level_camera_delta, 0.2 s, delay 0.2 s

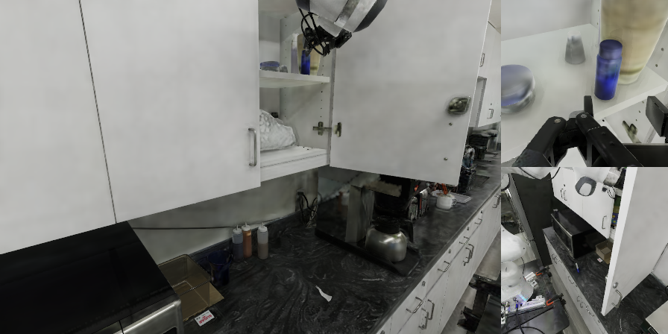R 217 -178 849, -15 38 91, 99 -2 17, 57. Camera 685, -1 23 97, 100 2 0

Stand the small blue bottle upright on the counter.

R497495504502501502499
